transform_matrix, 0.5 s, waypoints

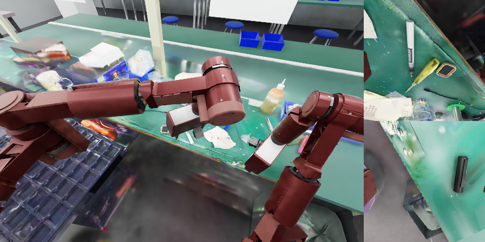R 524 -259 67, 13 -6 -99, 66 -74 14, 92. L 606 -23 125, 28 13 -95, -41 91 0, 92. Base. Camera 293 -1 544, 65 0 -76, 0 -100 -1
right matrix: 0.737 0.664 0.130 0.524 0.674 -0.736 -0.065 -0.259 0.052 0.135 -0.989 0.067; gripper: 0.092
left matrix: -0.867 -0.411 0.280 0.606 -0.391 0.911 0.127 -0.023 -0.307 0.000 -0.952 0.125; gripper: 0.092
base: 0.000 0.000 0.000

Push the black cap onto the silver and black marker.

left matrix: -0.868 -0.410 0.280 0.606 -0.391 0.912 0.126 -0.023 -0.307 0.000 -0.952 0.125
base: 0.017 -0.019 0.000
